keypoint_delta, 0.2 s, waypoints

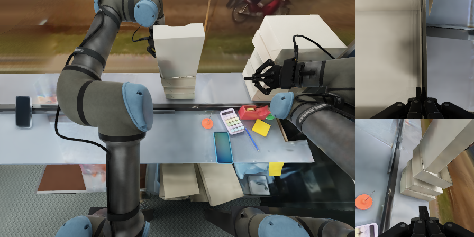R 276 447 436, -71 54 46, 0 -65 76, 0. L -94 553 668, 2 99 -15, -100 0 -10, 2. Camera 737, -1 87 49, 100 1 0

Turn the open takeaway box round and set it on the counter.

R500500500500503497500497503 L440495457513500502502500509
